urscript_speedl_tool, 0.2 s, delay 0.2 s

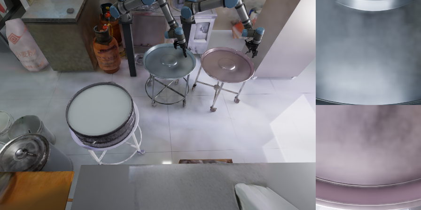R 1058 1290 1596, 12 99 1, -13 1 99, 87. L 321 1265 1566, 33 94 2, 1 -3 100, 88. Camera 1188, 1 82 57, 100 -1 0

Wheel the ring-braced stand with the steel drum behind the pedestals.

speedl(in_tool([0.000, -0.001, -0.005, -0.01, -0.03, 0.00]), a=5) # right
rq_move(0) # right
speedl(in_tool([0.229, -0.169, -0.090, 0.39, 0.03, 0.48]), a=5) # left
rq_move(0) # left
